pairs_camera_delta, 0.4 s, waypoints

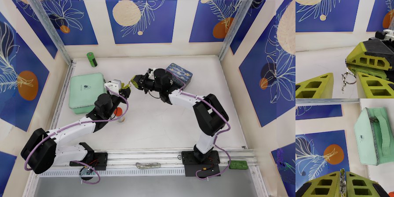R -83 -99 907, -89 -24 39, 16 62 76, 5. L -118 -69 873, 42 -74 53, 90 25 -37, 24. Camera 961, -2 -52 -86

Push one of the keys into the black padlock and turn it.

R: position x=+0 y=+0 z=+0 rotation rx=+0.1 ry=+0.0 rz=+0.0 grip=-4 | L: position x=+16 y=-18 z=+15 rotation rx=+0.2 ry=+0.2 rz=+0.4 grip=-1
